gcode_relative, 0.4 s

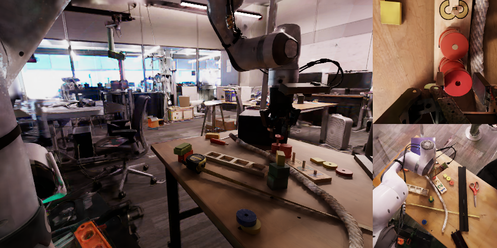R 709 -34 79, 0 0 -100, -86 51 0, 36. Camera 69 -308 265, 62 75 -22, 77 -64 -3

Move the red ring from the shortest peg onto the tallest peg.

G91 G1 X0.0 Y-0.2 Z-0.6 A0.0 B0.0 C0.0 S25.2
